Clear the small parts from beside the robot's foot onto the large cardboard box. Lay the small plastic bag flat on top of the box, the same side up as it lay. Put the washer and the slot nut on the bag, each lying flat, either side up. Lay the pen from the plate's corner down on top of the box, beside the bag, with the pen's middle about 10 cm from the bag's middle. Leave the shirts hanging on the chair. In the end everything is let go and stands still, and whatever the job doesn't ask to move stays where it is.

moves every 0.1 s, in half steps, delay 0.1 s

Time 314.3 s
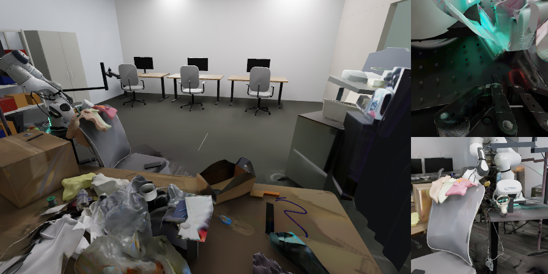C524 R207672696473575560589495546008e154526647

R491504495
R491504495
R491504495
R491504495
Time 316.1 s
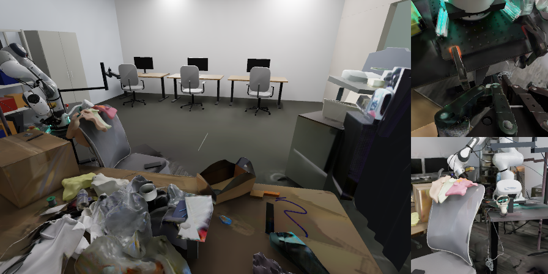C524 R200644644483578560595496532008e140515665

R481400350507514500492
R483410347508512498492
R488430350509512496492
R491448353512512495492
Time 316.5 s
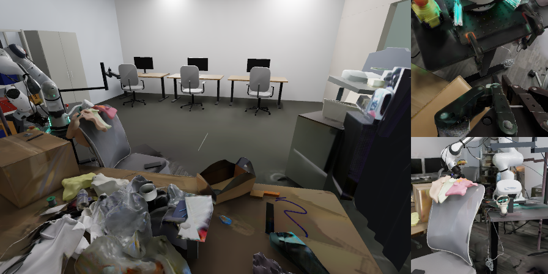C524 R194632619486579559597498525008e141517661

R492472368512510495492
R493490378512508495492
R496502400512506495493
R498508416511504497493
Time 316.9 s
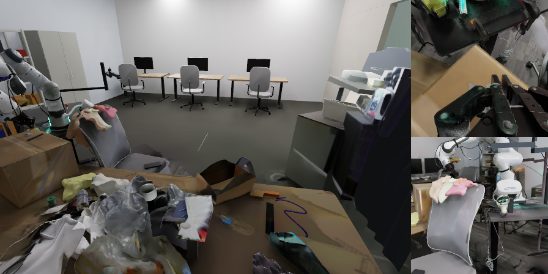C524 R191629598491579561598497519008e141526651

R504512446509502496493
R507512469508500498492
R510502487508500498493
R507490495
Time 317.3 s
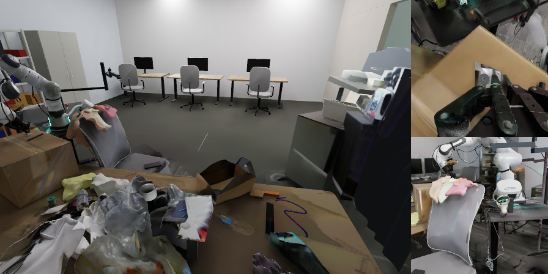C524 R190634590493578563598495517008e141534644

R507482500
R504478500
R504478500
R505478503
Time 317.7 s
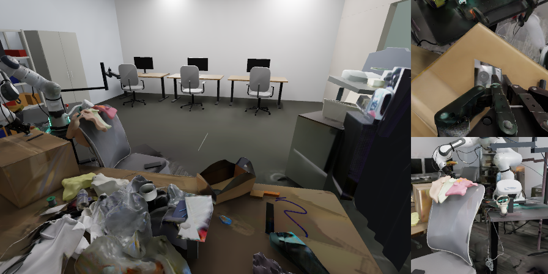C524 R190634589494577564598495516008e141536642

R506482501
R506488501
R506492501
R503496502
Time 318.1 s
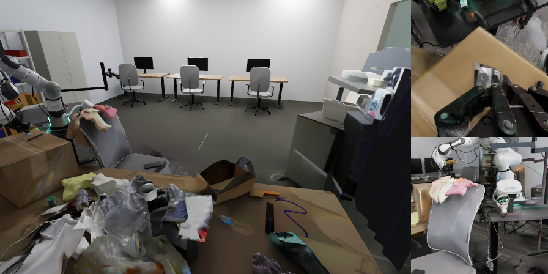C524 R191632589492576564598495518007e142536642

hold
hold
hold
R500506507
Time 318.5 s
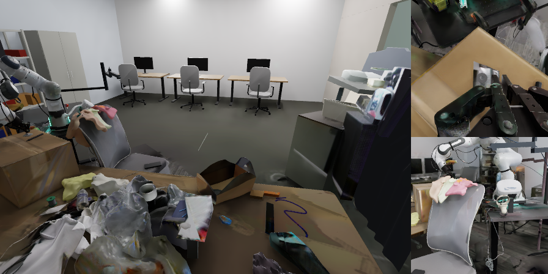C524 R191632589493576565598495518007e142537642

R497510512
R498518515
R496528519497502501493
R496530519
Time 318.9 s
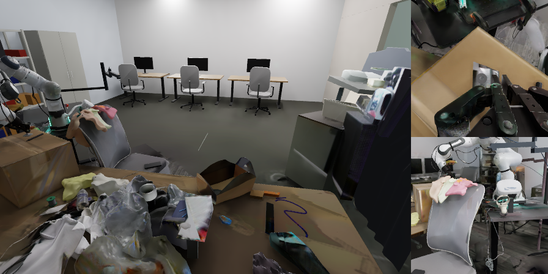C524 R191633590493575565598494517007e142537642

R498530515
R498524511493502500493
R499520506493500500493
R498516503493500500514
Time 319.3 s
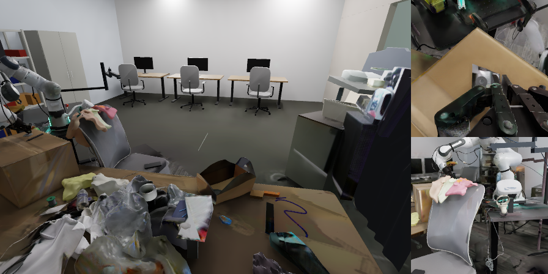C524 R191635592493575566598494517007e141537642

R496514502493500500510
R497512501493500500509
R497512501493500500500
R496510502
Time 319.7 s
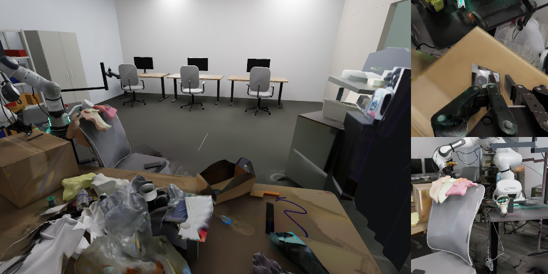C524 R191636592494575566598494517017e140537642

R495506504
R495500504
R495496501
R496494500
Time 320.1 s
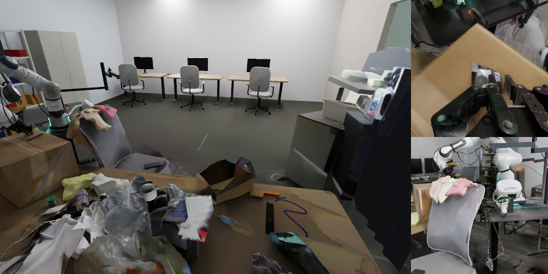C524 R191637592494576564598494516017e140537643

R498496499
hold
hold
hold
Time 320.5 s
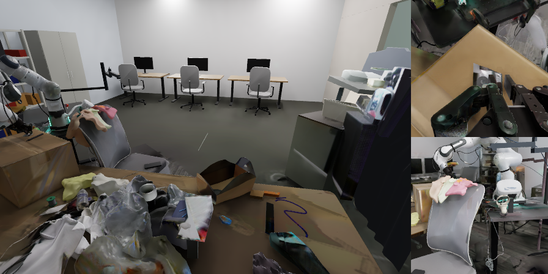C524 R191636592493577564598495517017e140536643

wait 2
R502490492
R505478484
R508466458
R513454434
R518448418
R520452410505498499500
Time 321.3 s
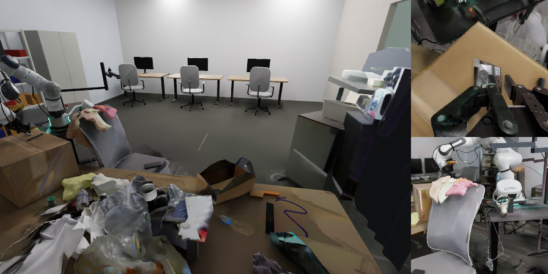C524 R191633587493578562599496516017e142536642

R520464419508498498500
R515476430509498496500
R511488446511498497500
R505492459511498497500
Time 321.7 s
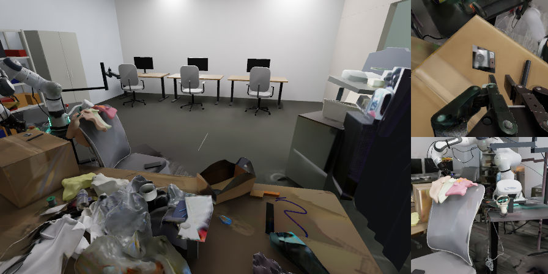C524 R194626577493579561599496516017e148540638

R502498473508498498500
R500500484508498498500
R498500492508496498500
R496498495507496500500
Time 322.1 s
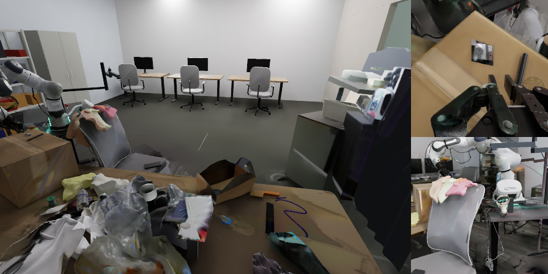C524 R195626573494579562599496515017e151544635

R498498496507496500500
R498498496507496500500
R499500495505498499500
R500500493
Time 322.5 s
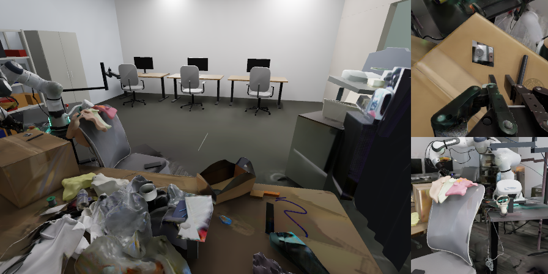C524 R195626573493577564598495517017e152546634

R499500495
R498498496
R497496498
R498496499
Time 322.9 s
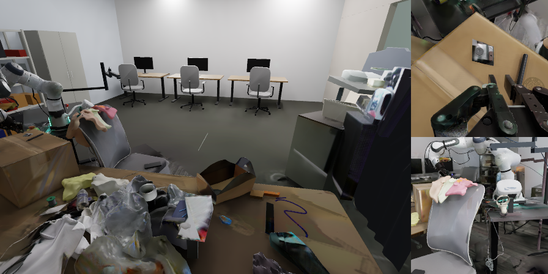C524 R194626572494576564598494516017e153548633

hold
hold
hold
hold
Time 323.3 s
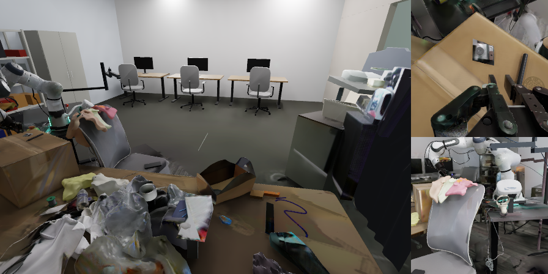C524 R194626572494576564599494516017e153548633

hold
hold
hold
hold
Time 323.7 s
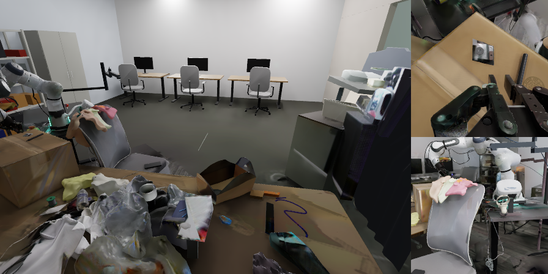C524 R194626572494576564598494516017e153548633

hold
hold
hold
hold
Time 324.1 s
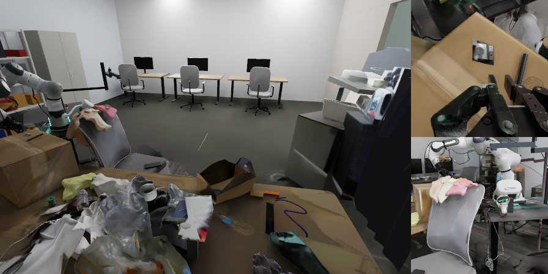C524 R194626572494576564598494516017e153548633

hold
